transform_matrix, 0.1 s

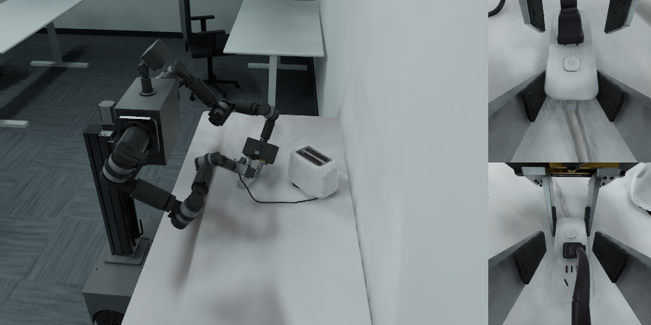R 382 115 56, 33 67 -67, 90 -44 1, 54. L 406 157 21, -28 -60 -75, -90 43 -1, 49. Camera 543 -1561 1262, -8 82 -56, 99 10 0
right matrix: 0.290 0.900 0.327 0.382 0.605 -0.437 0.665 0.115 0.741 0.005 -0.671 0.056; gripper: 0.054
left matrix: -0.324 -0.904 -0.278 0.406 -0.678 0.427 -0.598 0.157 0.659 -0.005 -0.752 0.021; gripper: 0.049

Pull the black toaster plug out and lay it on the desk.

right matrix: 0.290 0.900 0.325 0.383 0.606 -0.436 0.665 0.114 0.740 0.004 -0.672 0.050; gripper: 0.046
left matrix: -0.323 -0.905 -0.277 0.407 -0.688 0.425 -0.588 0.158 0.649 0.001 -0.760 0.018; gripper: 0.038
